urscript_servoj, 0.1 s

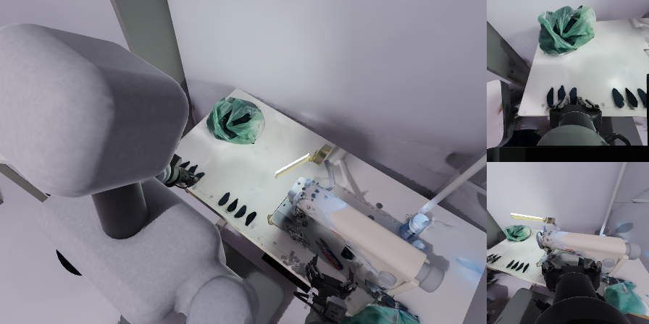R joints 43 -62 -107 138 41 -19 -18, 292 -330 227, 78 23 -58, 26 -96 -2, 89. L joints -9 -30 106 -117 -101 -15 -50, 317 249 12, 50 0 -86, 0 -100 0, 24. Camera -26 -281 1159, 39 32 -86, 62 -79 -2
servoj([0.7587, -1.0902, -1.8732, 2.4026, 0.7092, -0.3285, -0.3073]) # right
rq_move(0) # right
servoj([-0.1642, -0.5251, 1.8539, -2.0436, -1.7654, -0.2659, -0.8676]) # left
rq_move(187) # left

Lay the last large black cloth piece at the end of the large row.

rq_move(144) # left
